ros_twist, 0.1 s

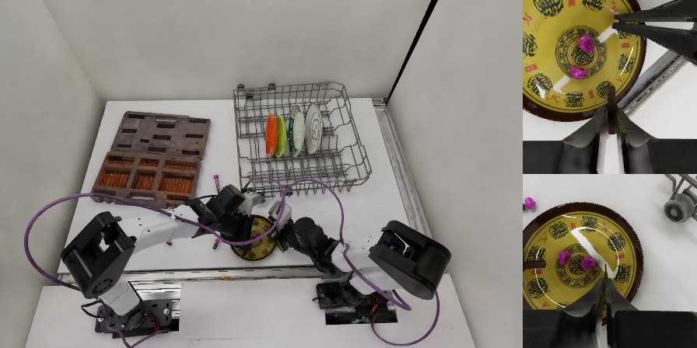R 202 -86 40, 61 68 -42, 74 -67 -1, 2. L 156 -16 63, 2 -56 -83, -52 -71 46, 11. Camera -166 -9 984, 52 -7 -85, -10 -99 2

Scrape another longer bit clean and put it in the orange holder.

right_twist: {linear: {x: -0.007, y: 0.004, z: 0.000}, angular: {x: 0.00, y: 0.00, z: 0.00}}
right_gripper: {position: 0.000}
left_twist: {linear: {x: 0.004, y: 0.002, z: 0.004}, angular: {x: 0.00, y: 0.00, z: 0.00}}
left_gripper: {position: 0.000}
